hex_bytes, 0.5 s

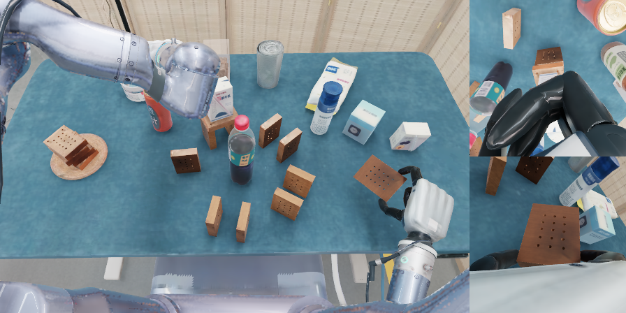R 338 599 297, -33 59 74, 52 -54 66, 66, tips -13 87 125, -24 142 140, -27 79 86, -39 82 70, -56 79 65. L -130 476 497, 20 98 5, -25 1 97, 62, tips 11 89 123, 28 141 140, 30 80 88, 41 82 68, 57 79 64. Camera 712, -1 84 54, 100 2 0

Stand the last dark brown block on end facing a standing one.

AE870679083481F392CA9800800800800800800800800800800800800800800800AC685281484587690954C800800800800800800800800800800800800800800800
